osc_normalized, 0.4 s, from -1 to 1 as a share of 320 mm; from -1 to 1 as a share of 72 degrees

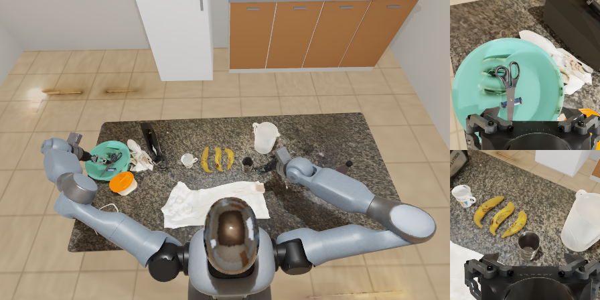R 433 -181 253, 53 32 -79, 54 -84 3, 103. L 523 652 170, 29 -16 -94, -30 -95 7, 102. Camera -91 16 1280, 51 -2 -86, -4 -100 -1

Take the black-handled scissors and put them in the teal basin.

[0.000, 0.000, 0.000, 0.000, 0.000, 0.000, -0.99, -0.046, -0.020, 0.073, -0.009, 0.012, -0.015, -1.00]
